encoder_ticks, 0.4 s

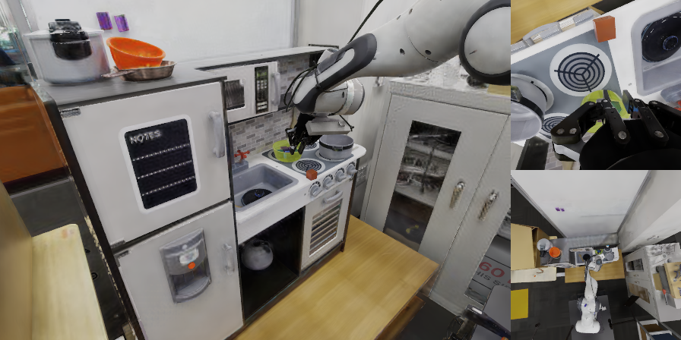R joints -11 43 -7 -83 19 145 -6, 783 -212 67, 38 1 -93, 35 92 16, 27. Camera 221 457 469, 67 -57 -48, -66 -75 -3
1926,2539,1968,1100,2259,3701,1977,27

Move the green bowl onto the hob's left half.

1903,2589,1947,1206,2269,3635,2045,27
